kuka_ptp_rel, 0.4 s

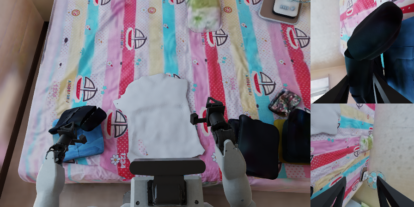R joints 3 -20 3 143 77 -13 75, 483 -212 451, 88 8 -47, 47 5 88, 49. L joints -32 38 17 -108 -43 -9 20, 477 465 199, 89 -16 -43, -45 -5 -89, 36. Camera 54 26 1418, 41 0 -91, -1 -100 -1

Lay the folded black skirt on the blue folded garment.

R: GRIP(50.0)
L: PTP_REL {A1 -6.45, A2 -2.25, A3 -0.13, A4 1.12, A5 -3.38, A6 -1.86, A7 -6.92}
L: GRIP(0.0)
